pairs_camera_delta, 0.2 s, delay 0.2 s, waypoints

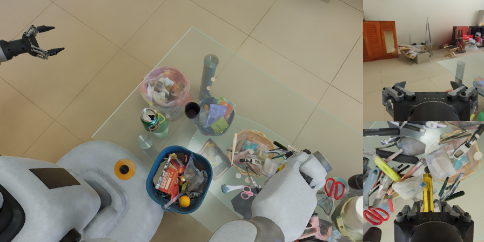R 413 152 940, 32 7 94, -52 -82 24, 39. L -463 -316 965, 85 -36 39, 48 84 -25, 102. Camera 1001, 0 -28 -96

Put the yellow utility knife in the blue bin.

R: position x=+8 y=+3 z=+18 rotation rx=-0.2 ry=-0.4 rz=-1.0 grip=+1
